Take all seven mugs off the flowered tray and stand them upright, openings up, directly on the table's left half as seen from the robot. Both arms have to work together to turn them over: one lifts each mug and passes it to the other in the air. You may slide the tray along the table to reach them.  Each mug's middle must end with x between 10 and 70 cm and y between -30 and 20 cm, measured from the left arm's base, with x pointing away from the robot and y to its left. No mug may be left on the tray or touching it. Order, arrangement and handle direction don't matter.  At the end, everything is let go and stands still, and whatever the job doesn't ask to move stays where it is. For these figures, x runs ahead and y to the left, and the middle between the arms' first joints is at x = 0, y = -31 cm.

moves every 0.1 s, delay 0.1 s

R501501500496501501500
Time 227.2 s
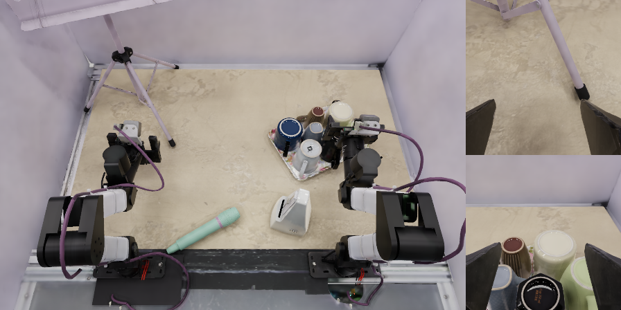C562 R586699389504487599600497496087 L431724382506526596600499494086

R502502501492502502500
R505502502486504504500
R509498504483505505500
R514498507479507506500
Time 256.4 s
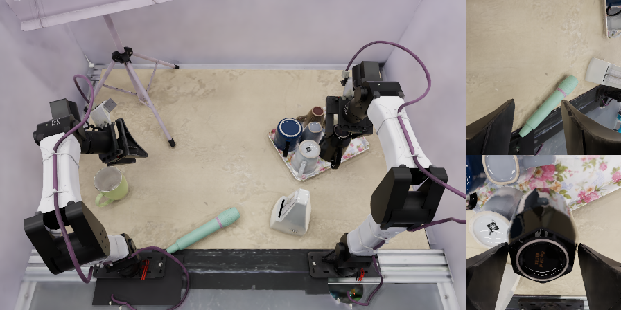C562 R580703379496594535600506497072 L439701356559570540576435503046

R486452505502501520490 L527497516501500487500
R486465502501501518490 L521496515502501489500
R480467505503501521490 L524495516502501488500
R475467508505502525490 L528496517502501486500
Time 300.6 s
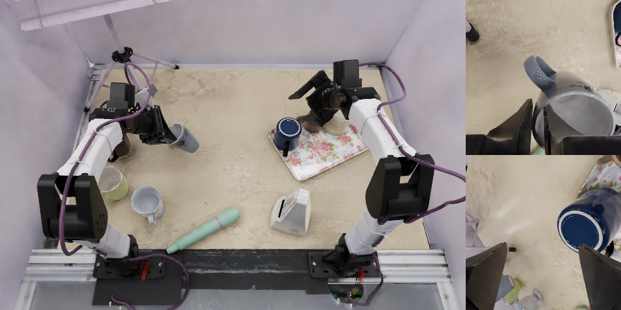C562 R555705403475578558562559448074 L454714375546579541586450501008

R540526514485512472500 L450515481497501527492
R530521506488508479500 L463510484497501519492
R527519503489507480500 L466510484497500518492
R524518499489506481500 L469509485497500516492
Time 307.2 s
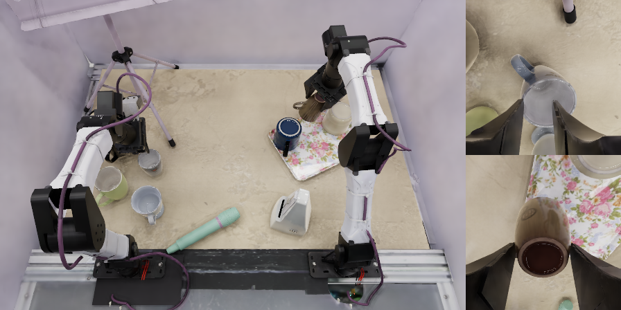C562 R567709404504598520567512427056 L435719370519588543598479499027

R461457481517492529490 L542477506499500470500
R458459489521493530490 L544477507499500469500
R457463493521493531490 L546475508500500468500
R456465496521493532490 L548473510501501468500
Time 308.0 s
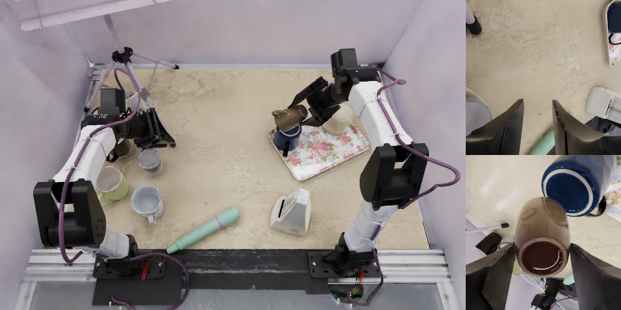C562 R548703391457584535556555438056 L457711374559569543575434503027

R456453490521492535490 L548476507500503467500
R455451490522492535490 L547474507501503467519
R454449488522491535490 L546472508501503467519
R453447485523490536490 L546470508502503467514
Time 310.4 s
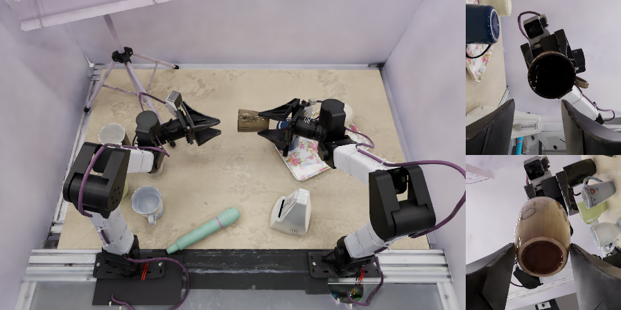C562 R521694378411518543501593464056 L491698380591500542499400503046

R497489493505496502490
R499492496504498501490
R500494498
R500495499
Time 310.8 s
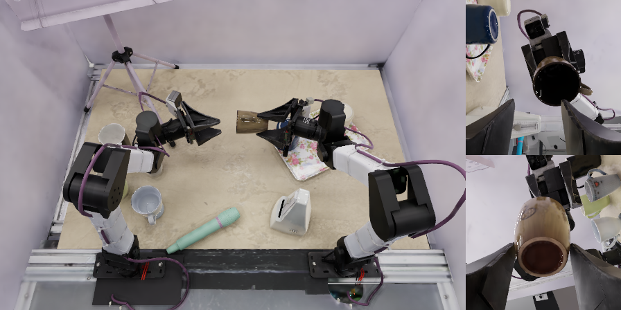C562 R520692377410515540500594467056 L491698380591500542499400503046

R500497500
R501497500
R501498500
hold
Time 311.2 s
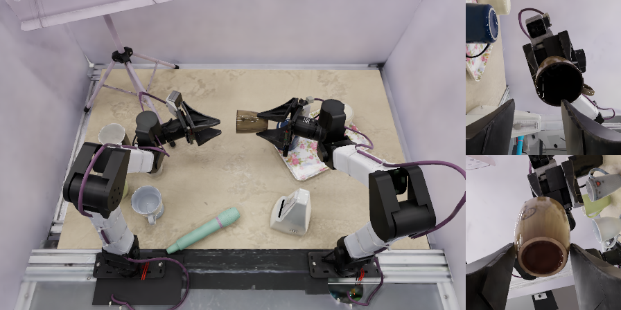C562 R520691376409514540500595468056 L491698379591500542499400503046

hold
R501502501
R500502501
R500503502
R500502501
R500502501
R500502501
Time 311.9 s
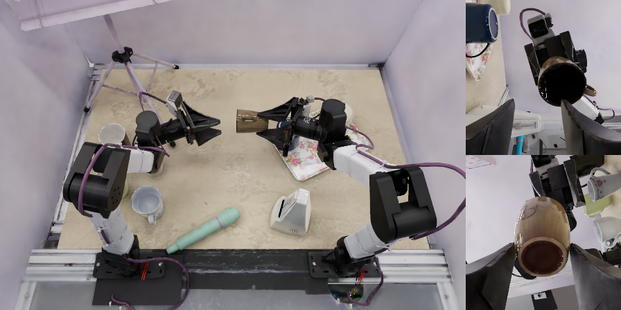C562 R520691376409514540500595468056 L491698379591500542499400503046

R500502501
hold
hold
hold
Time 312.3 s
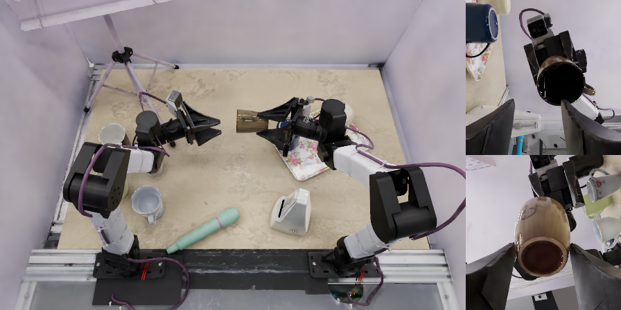C562 R520691376410514541500595467056 L491698379591500542499400503046

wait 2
L509499501
L517499502
L527499504
L533499507
L534501511
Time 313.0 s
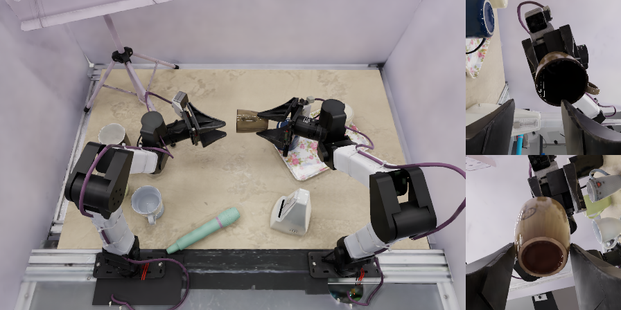C562 R520691376410514541500595467056 L498697377593499538498400502046

L533503512499496501500
L528504511499496501500
L524503511500495501500
L517503511500495501500
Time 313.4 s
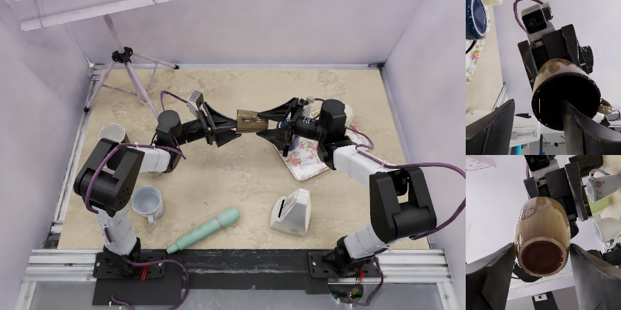C562 R520691376410514541500594467056 L508697377593499537498400502046

L512503511500495501500
L507503511500496501460
L504502510500496501460
L502502509500497501466
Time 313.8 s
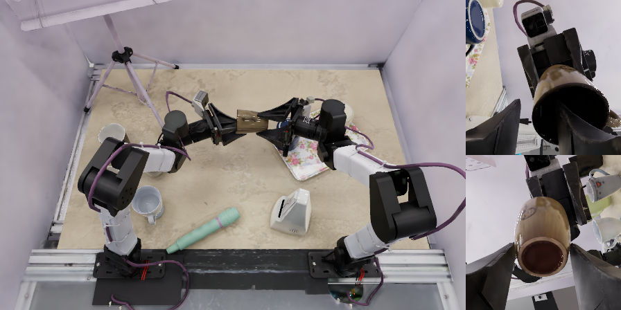C562 R520691376410514541501595468056 L510698378592500539499400503010

L502502508500497501490
L502500508501497501491
R500498501497500501490 L502500508502497500491
R500498501497500502490 L502500507502497500491
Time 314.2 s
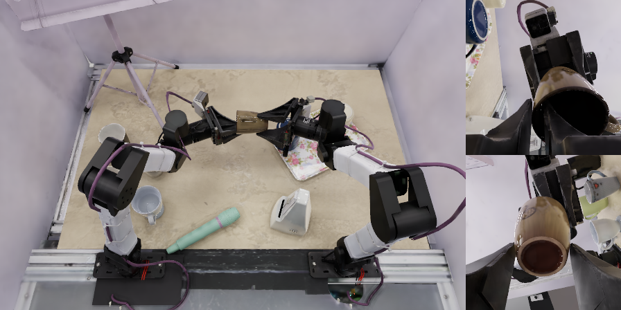C562 R520691376410515541502595470056 L510698379592501539499400504009

R500498500497500502524 L502499507502497500492
R500498499497499502524 L501499505502498500492
R499498499498499502523 L501499504502498500492
L500496500501500499493
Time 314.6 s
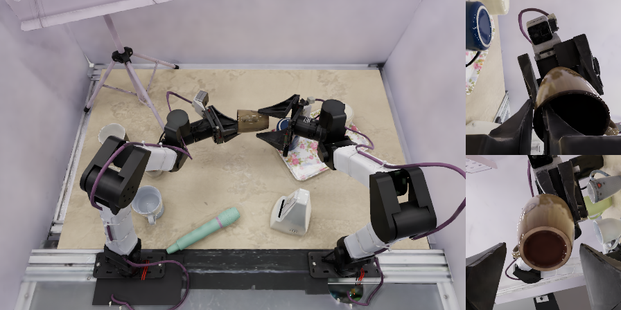C562 R520691377410514541499594465078 L511700381591502542501400503007

L500492497501502499493
R500502500502499498500 L500492496501502498493
R500502500 L500492496
R504505500 L493491497
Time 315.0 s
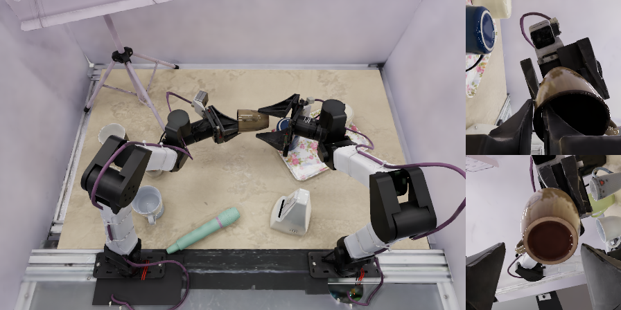C562 R520690376410514540499594466078 L511700381590502543501400503007

R509507501 L487490497
R515510501502500494500 L473487497501502503493
R520514502503501490500 L461485497501502508493
R520516503503502482500 L457489500500502515493
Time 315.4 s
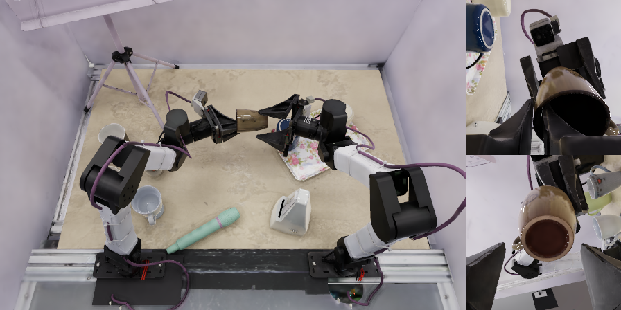C562 R521692376409515539501595467078 L508699381591503542502400503007

R516513502505502477500 L463499500500502521493
R514509503508501474500 L473515501497504525493
R516514503508502471500 L477527502494505528493
R518523503506503469468 L475534502493504529493
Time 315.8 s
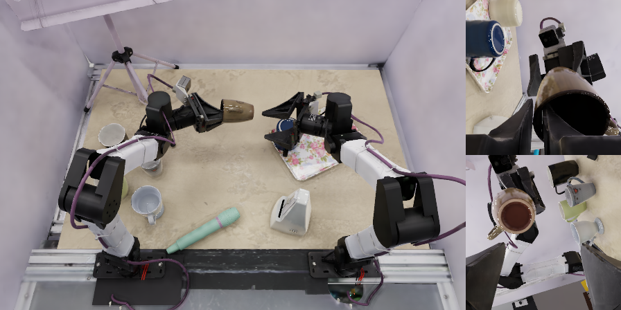C562 R525693377414529541520595475078 L498694386588518544521402498007

R520529503504504468468 L472535502493503529493
R520528502504504468477 L471535502493503529493
R520525501505503467500 L470535504493502529493
R520523501506503467500 L469538505493501529493
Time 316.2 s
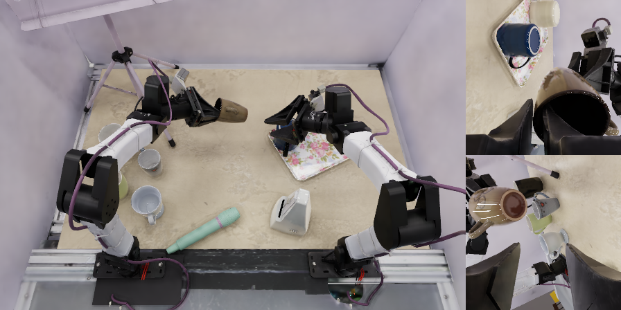C562 R529699379425549545544587478047 L492697390581540543545411497007

R521521502507503467500 L468543505491501530493
R523520503507503467500 L467544503491501530493
R524519503507503467500 L467541503491501530493
R524517505507503468500 L466538503492500529493
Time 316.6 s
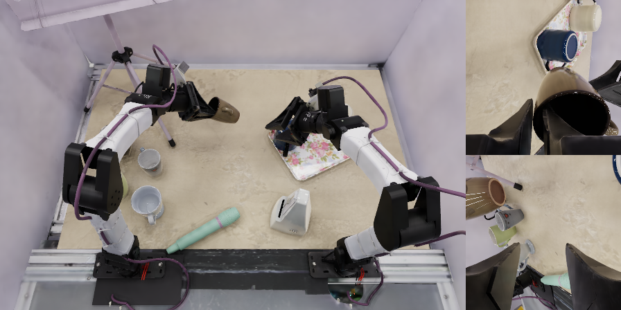C562 R532705379441565549566573483047 L485704394568560542567426498007

R525517505507503467500 L465536503492500529493
R526517506507504467500 L465535503492500529493
R526517506507504467500 L466534503492500529493
R527517507507504467500 L466533502492500529493
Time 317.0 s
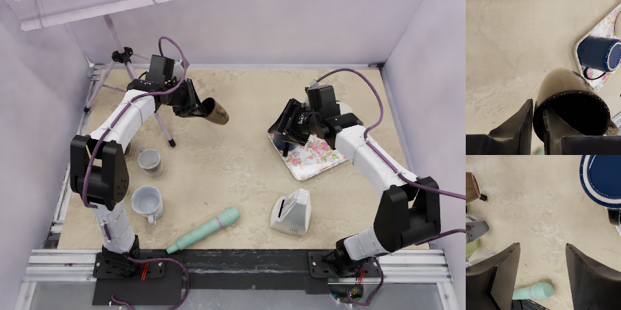C562 R535709379459574554583554488047 L477710400549576543584446499007

R528517508507504467500 L467532501492501529493
R528517509507505467500 L468532500492501529493
R527516509506505469500 L471530498492501527493
R525514508504505473500 L478527494492501522493
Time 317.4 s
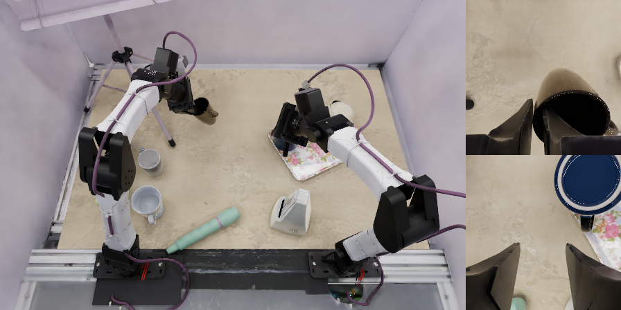C562 R538712380477577559593535491047 L470715404531585543594466500007

R524511507503505477500 L481525492492501519493
R522508506503505479500 L484522491493501516493
R519506505503504481500 L486521492494501514493
R516505504503503483500 L488520492494500513493
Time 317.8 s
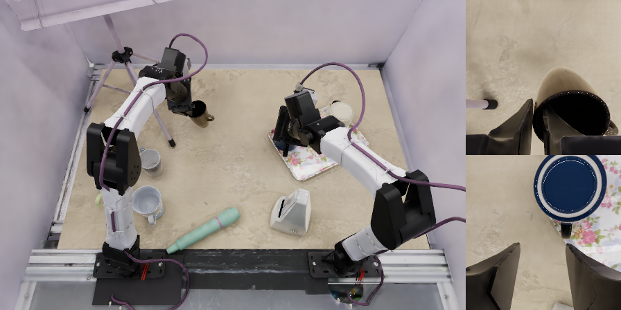C562 R542715381492578563598517491047 L466720405515590541599483500007

R515504504502503484500 L489519492494500511493
R515504504502504485500 L490518493494500511493
R515505504502504485500 L490518492494500511493
R514503504502504487500 L491516492494500509493
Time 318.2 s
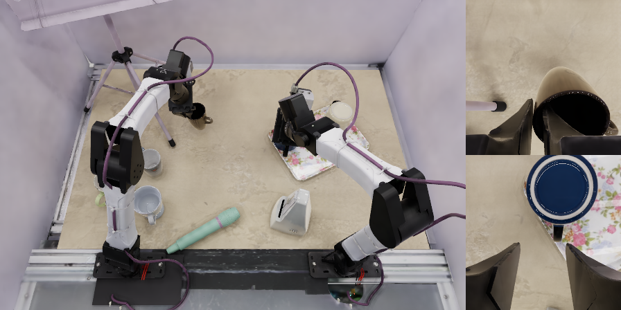C562 R543716381498577564599509491047 L465722406509591541600490500007

R513502504501503490500 L492514490494500507493
R512501504501503492500 L493512490493500505493
R511501503500503493500 L494510490494500504493
R511501503500503493500 L495510489493501503493
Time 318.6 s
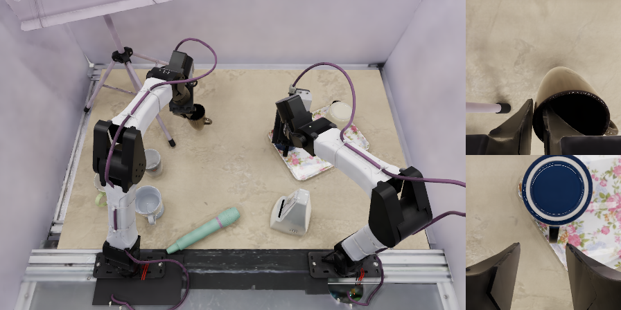C562 R543716381502576565599505491047 L464724407505591541600495501007

R510501503500503494500 L495510489493501503493
R509501502500503494500 L495510490494501503493
R507501501500502496500 L497507492496500502493
R505500500 L498503495
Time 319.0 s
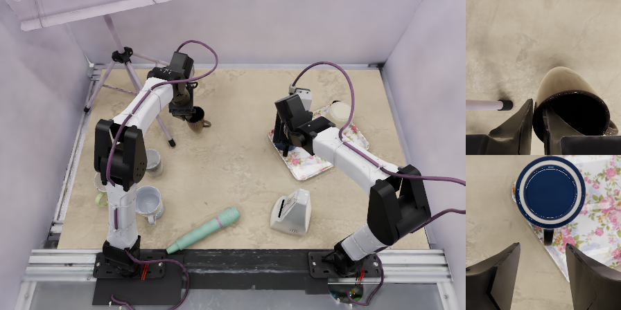C562 R545716382507576565599500489047 L463726404503593536600497500007

R502500499 L499501497
hold
hold
hold
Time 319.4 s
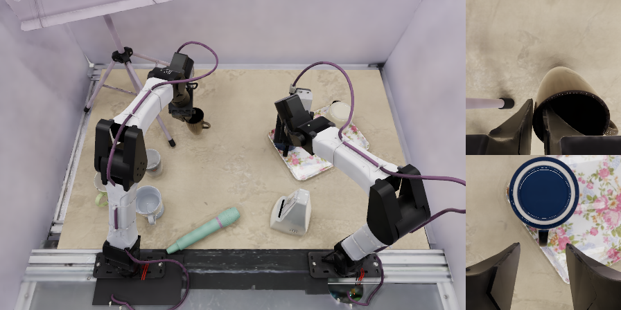C562 R546716382509575565599499488047 L463726404502593536600498500007

hold
R496503507505501502500 L500503498
R494507515510502504500 L501506499501500500493
R494520513510502504500 L502507500503500500493
R496534507508501502500 L503506503504500500493
